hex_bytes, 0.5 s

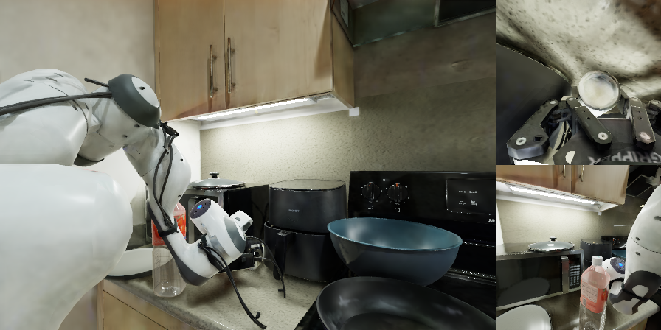R 12 340 860, 42 67 62, -91 28 30, 55. Camera 316, 0 0 100, 100 1 0

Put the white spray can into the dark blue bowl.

6A277D49074E86B953D50
